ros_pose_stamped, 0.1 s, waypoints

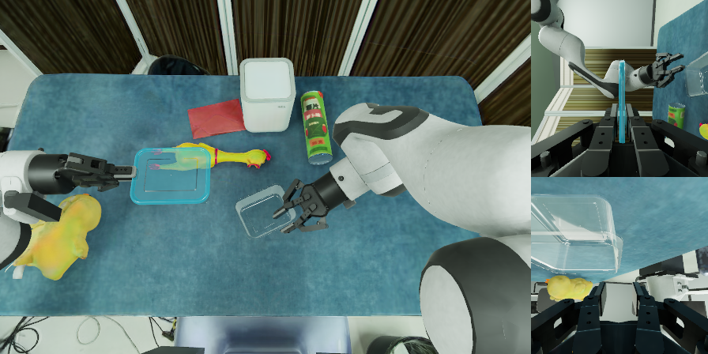R 387 -42 101, -44 76 -47, -87 -50 0, 30. L 414 262 290, 6 -100 -1, -1 1 -100, 9. Camera 193 3 840, 38 1 -93, 4 -100 1
right_pose: {position: {x: 0.3875, y: -0.0418, z: 0.1014}, orientation: {x: -0.743, y: 0.429, z: 0.446, w: 0.256}}
right_gripper: {position: 0.0304}
left_pose: {position: {x: 0.4138, y: 0.2622, z: 0.2899}, orientation: {x: -0.025, y: 0.710, z: -0.704, w: 0.019}}
left_gripper: {position: 0.0087}

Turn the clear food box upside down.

right_pose: {position: {x: 0.3874, y: -0.0427, z: 0.1011}, orientation: {x: -0.743, y: 0.430, z: 0.444, w: 0.256}}
right_gripper: {position: 0.0303}
left_pose: {position: {x: 0.4159, y: 0.2700, z: 0.2978}, orientation: {x: -0.017, y: 0.706, z: -0.708, w: 0.016}}
left_gripper: {position: 0.0004}
